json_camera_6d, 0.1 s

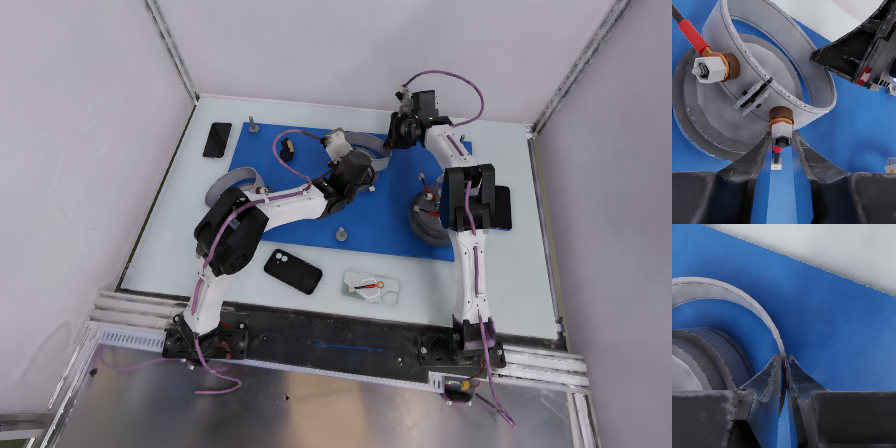R 158 -246 1122, -43 -18 88, 90 -8 42, 5. L 67 -155 1011, 18 -60 78, 86 -29 -42, 15. Camera 937, -1 -47 -88
{"right": {"position": [0.158, -0.246, 1.122], "rotation": [0.003, -0.979, -0.202, 0.902, -0.085, 0.423], "gripper": 0.005}, "left": {"position": [0.067, -0.155, 1.011], "rotation": [-0.481, -0.747, -0.459, 0.857, -0.293, -0.423], "gripper": 0.015}}

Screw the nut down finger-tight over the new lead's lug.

{"right": {"position": [0.161, -0.249, 1.121], "rotation": [0.009, -0.977, -0.213, 0.914, -0.078, 0.399], "gripper": 0.000}, "left": {"position": [0.072, -0.157, 1.013], "rotation": [-0.105, -0.786, -0.609, 0.981, 0.020, -0.195], "gripper": 0.000}}
